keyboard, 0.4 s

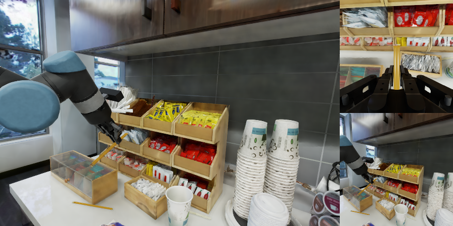R -182 178 555, 24 80 55, 86 9 -51, 11. Camera 442, 1 15 99, 100 -4 0

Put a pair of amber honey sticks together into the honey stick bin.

> a22 r77 w52 i14 q9 l8 x11
